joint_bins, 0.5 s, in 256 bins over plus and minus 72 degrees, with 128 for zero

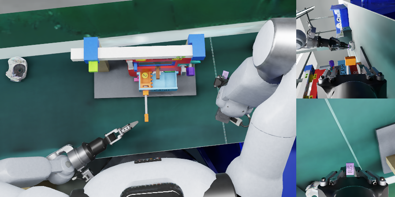R joints -116 -77 26 130 9 -33 -3, 365 -304 76, 41 -14 -90, 39 92 3, 19. L joints 16 -28 96 -106 52 22 -54, 237 30 96, 43 -90 -4, 8 8 -99, 42. Camera 120 -3 1273, 17 -2 -99, -11 -99 0

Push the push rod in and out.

128 128 128 128 128 128 128 0 130 127 127 130 127 129 126 123
